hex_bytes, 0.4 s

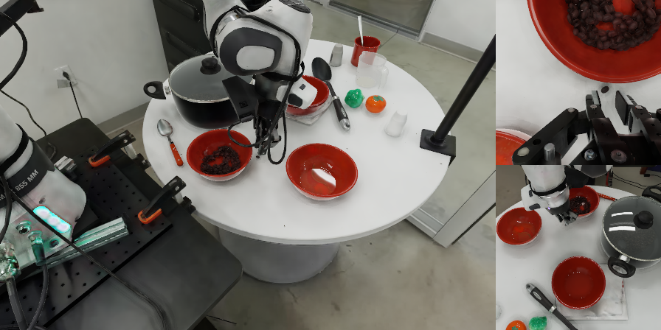R 14 538 528, -18 98 -7, -30 1 95, 25. Camera 576, -3 75 66, 100 3 0

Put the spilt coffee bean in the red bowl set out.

8008008007FB8037ECB74
